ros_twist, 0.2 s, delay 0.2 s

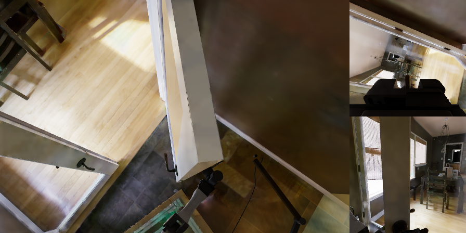R 584 -46 196, 62 78 -6, 22 -25 -94, 14. Camera 400 -12 1663, 25 9 -96, 35 -94 1

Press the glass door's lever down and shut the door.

twist: {linear: {x: -0.083, y: 0.149, z: -0.050}, angular: {x: -0.33, y: 0.72, z: -0.28}}
gripper: {position: 0.000}
